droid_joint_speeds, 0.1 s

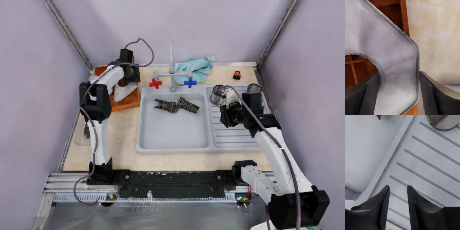R joints 6 52 44 -40 -17 -19, 241 -242 162, 60 35 -72, 51 -86 0, 28. L joints -8 131 109 -33 -9 -11, 552 248 69, 58 8 -81, 11 -99 -2, 57. Camera -128 -28 855, 49 3 -87, 1 -100 -3

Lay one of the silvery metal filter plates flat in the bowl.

[0.00, 0.00, 0.00, 0.00, 0.00, 0.00, 0.68, -0.01, -0.46, -0.34, 0.19, 0.52, 0.68, 0.61]
